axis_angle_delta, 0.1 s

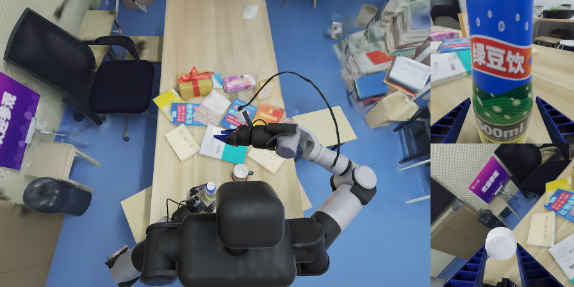R 414 33 420, 34 87 -36, 68 -49 -55, 41. L 253 73 70, 65 -75 -14, -76 -65 0, 93. Camera 13 42 1261, 39 1 -92, -3 -100 -2

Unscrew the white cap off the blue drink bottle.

right position: 0.0 0.0 0.0; rotation: -0.56 0.73 0.39 0.1; gripper: 0.0
left position: 0.0 0.0 0.0; gripper: 10.3
